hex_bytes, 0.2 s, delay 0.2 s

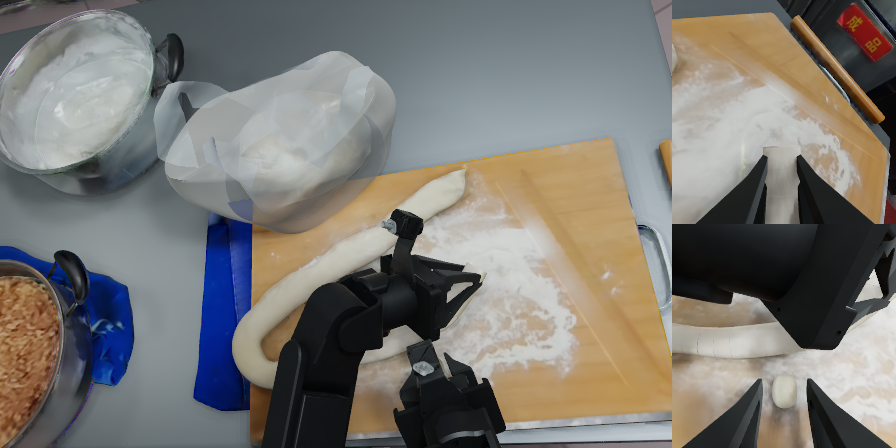R -77 700 109, -23 64 73, 96 2 29, 33. L -29 691 210, 78 51 35, 60 -49 -63, 19. Camera 747, -25 89 38, 96 27 0

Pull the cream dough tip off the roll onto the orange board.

82E9F57AF92972DA787F8800800800800800800D30
